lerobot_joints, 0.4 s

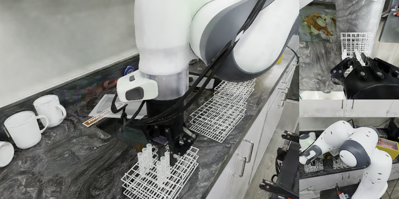R joints 31 13 19 -127 -5 139 -48, 343 426 70, 0 0 -100, -98 -19 0, 27. Camera 105 671 414, 66 -57 -49, -68 -73 -7
{"j1.pos": 31.5, "j2.pos": 12.9, "j3.pos": 19.5, "j4.pos": -126.9, "j5.pos": -5.0, "j6.pos": 138.5, "j7.pos": -47.7, "grip.pos": 30}

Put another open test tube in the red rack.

{"j1.pos": 31.8, "j2.pos": 13.2, "j3.pos": 19.2, "j4.pos": -126.6, "j5.pos": -5.1, "j6.pos": 138.6, "j7.pos": -47.5, "grip.pos": 30}
